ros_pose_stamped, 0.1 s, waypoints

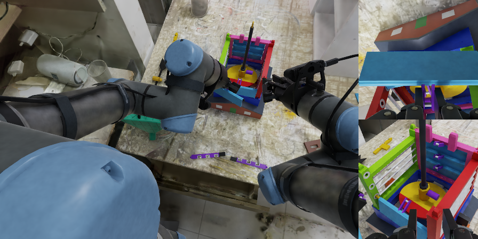R 503 -89 271, 68 46 -58, 53 -85 -5, 26. L 497 31 229, 37 -30 -88, 46 88 -10, 13. Camera 91 7 885, 36 21 -91, 23 -96 -13
right_pose: {position: {x: 0.5034, y: -0.0894, z: 0.2708}, orientation: {x: -0.856, y: -0.236, z: -0.436, w: 0.147}}
right_gripper: {position: 0.0264}
left_pose: {position: {x: 0.4973, y: 0.0312, z: 0.2287}, orientation: {x: 0.217, y: 0.944, z: -0.107, w: 0.223}}
left_gripper: {position: 0.0125}

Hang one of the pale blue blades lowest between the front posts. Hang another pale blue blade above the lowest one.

right_pose: {position: {x: 0.4983, y: -0.1112, z: 0.2558}, orientation: {x: -0.824, y: -0.298, z: -0.446, w: 0.182}}
right_gripper: {position: 0.0260}
left_pose: {position: {x: 0.5069, y: 0.0129, z: 0.2187}, orientation: {x: 0.175, y: 0.967, z: -0.066, w: 0.173}}
left_gripper: {position: 0.0000}
